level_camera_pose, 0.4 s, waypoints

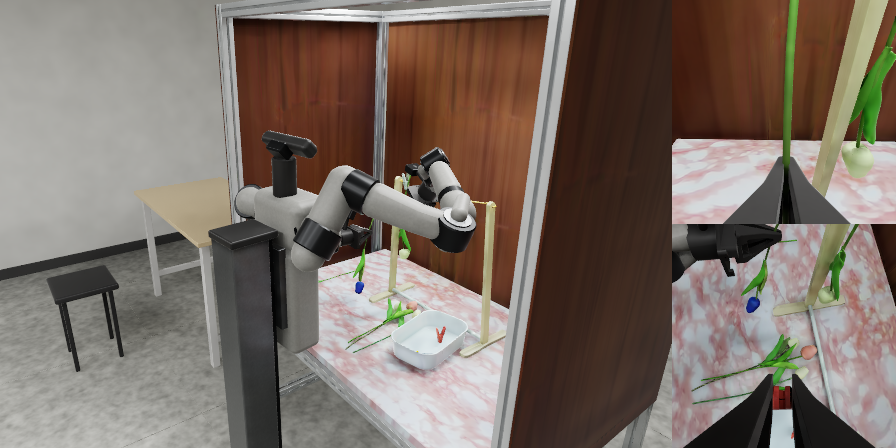R 240 483 1447, -28 77 57, 90 -1 44, 12. L 118 639 1660, 82 6 57, 57 -1 -82, 3. Base. Camera 895, 0 34 94, 100 0 0
R560621612472577557590499544012 L530660665582506557557499418003 B500500500

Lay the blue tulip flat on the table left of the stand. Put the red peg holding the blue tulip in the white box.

R563638600476582553591500542000 L522669672579533551554500416000
